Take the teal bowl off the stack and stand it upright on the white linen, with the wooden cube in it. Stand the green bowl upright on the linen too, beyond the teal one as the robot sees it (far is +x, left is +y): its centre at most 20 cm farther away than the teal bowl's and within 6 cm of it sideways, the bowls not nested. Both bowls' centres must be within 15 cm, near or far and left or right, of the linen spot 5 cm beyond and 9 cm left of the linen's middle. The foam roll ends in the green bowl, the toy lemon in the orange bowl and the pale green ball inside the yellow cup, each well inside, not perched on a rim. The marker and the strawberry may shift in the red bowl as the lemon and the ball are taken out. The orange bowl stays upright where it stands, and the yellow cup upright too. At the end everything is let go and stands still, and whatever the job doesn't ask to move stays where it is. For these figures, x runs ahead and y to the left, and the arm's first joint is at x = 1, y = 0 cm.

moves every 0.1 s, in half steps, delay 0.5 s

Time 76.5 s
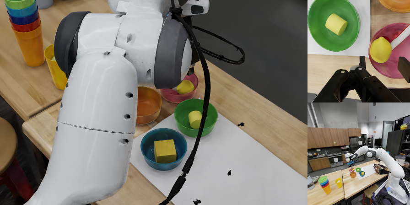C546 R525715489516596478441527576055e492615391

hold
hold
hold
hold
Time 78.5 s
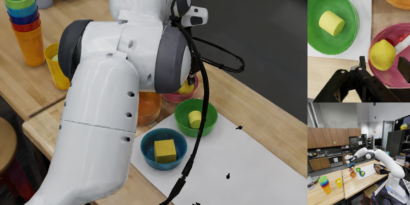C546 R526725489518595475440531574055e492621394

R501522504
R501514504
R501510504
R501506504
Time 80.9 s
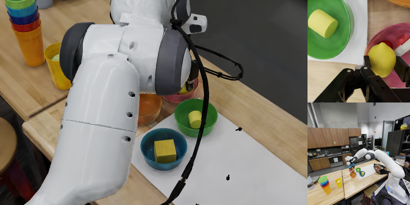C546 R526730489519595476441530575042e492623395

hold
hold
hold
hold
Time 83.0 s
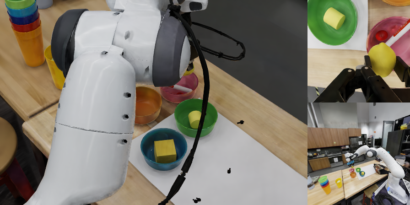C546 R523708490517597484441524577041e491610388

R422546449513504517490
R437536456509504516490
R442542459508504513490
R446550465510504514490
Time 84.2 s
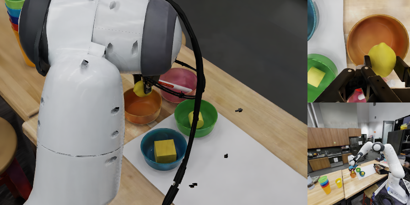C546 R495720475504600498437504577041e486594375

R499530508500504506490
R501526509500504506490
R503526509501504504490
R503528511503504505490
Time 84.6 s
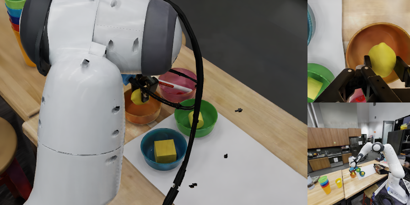C546 R494726473503600499437502577041e487595375

R503530511503504505490
R503530509501504504490
R506524508501504504490
R506516508501504504490
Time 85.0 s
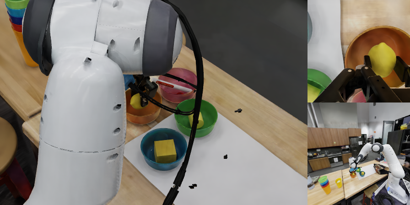C546 R493729473502600499437502577041e487596377

R507512511501504504490
R507510511501504504490
R507508511501504504490
R507508511501504504490
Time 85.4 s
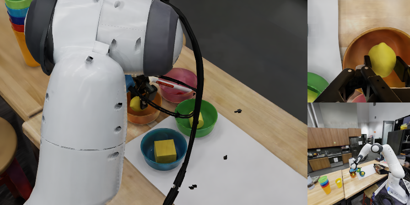C546 R493731473502600499437502577041e487597378

R505508510
R503508509
R502506507
R501502504
hold
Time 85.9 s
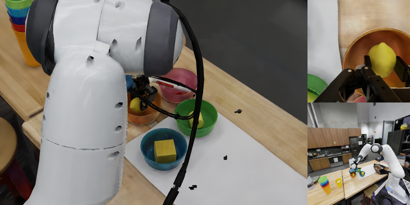C546 R493732473501600499437502578041e487598378

hold
hold
hold
hold
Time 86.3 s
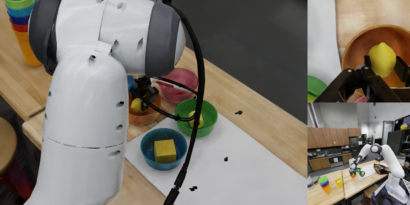C546 R494733474500600499439500579041e488599379

R499498497500500500514
R499498497500500500514
R499498497500500500514
R499498497500500500508
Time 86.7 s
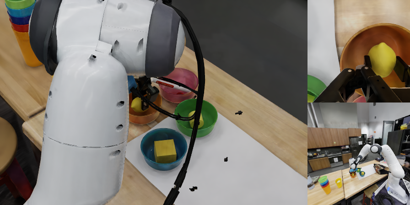C546 R494733475500600500438500578041e488599380

hold
hold
hold
hold
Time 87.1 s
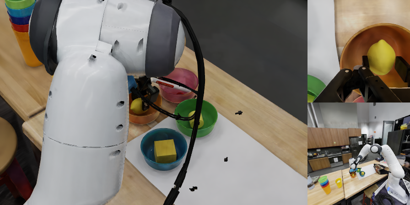C546 R494733475500600500438500578055e488599380

hold
hold
hold
R499486497
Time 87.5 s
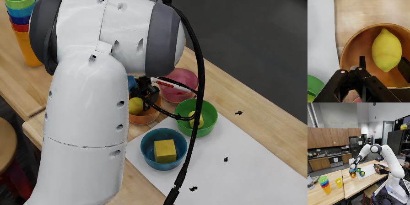C546 R494733475500600500438500578055e488599379

R499474497
R499448496
R498424493
R496392486498500499534
R494368481498500499534
R491362470498500499532
R488368460496500501522
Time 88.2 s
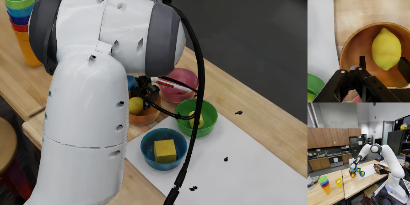C546 R494732475500600500438500579055e488598379

R486404449496500501513
R486440447
R489474456
R494494468
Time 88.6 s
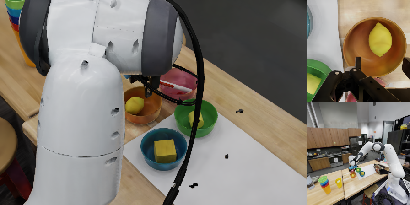C546 R494715476500600501438499579076e486592371

R496502480
R497502489
R499500491
R498498493
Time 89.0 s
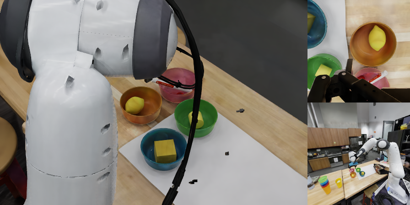C546 R493702471500600501438500579089e484586363

R499496496
R501496496
hold
hold
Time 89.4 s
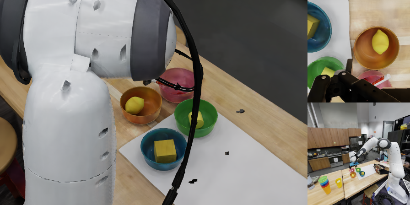C546 R492702469500600500438500579089e484585361

hold
hold
hold
hold
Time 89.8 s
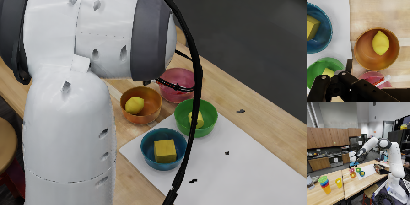C546 R492702468500600499438500579089e484584361

hold
hold
hold
hold
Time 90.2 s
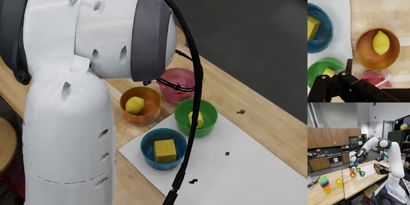C546 R492702468500600499438501579089e484584361

hold
hold
hold
hold
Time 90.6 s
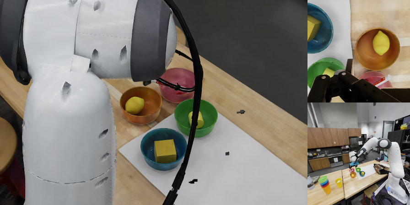C546 R492702468500600499438501579089e484584361

hold
hold
hold
hold
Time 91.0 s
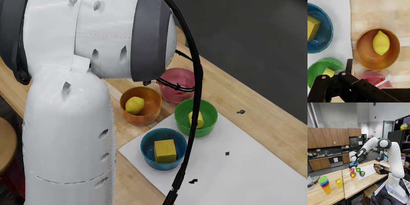C546 R492702468500600499438501579089e484584361

done
